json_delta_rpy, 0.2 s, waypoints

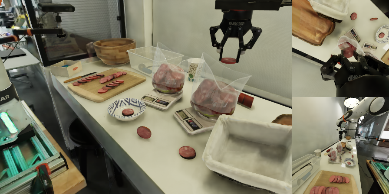R 578 -419 241, -1 1 -100, -43 90 1, 46. Camera 1 -667 416, 59 66 -47, 73 -68 -3

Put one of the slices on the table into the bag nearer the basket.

{"arm": {"position": {"x": 2.3, "y": -5.7, "z": -29.9}, "rotation": {"roll": -0.5, "pitch": -0.4, "yaw": 0.6}, "grip": 0.06}}
